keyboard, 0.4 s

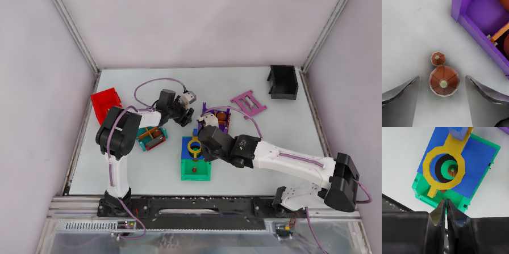R 24 793 351, -42 73 54, 88 19 42, 1. L -46 938 603, 62 62 49, 61 2 -79, 57. Camera 968, -2 87 50, 100 3 0

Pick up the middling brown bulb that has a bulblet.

L> x39
